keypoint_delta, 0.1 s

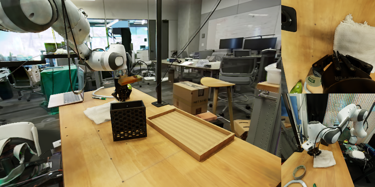R -123 333 824, 1 100 1, -77 1 -64, 9. Camera 356, -2 31 95, 100 5 0

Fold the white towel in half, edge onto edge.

R478437479508498504522501516
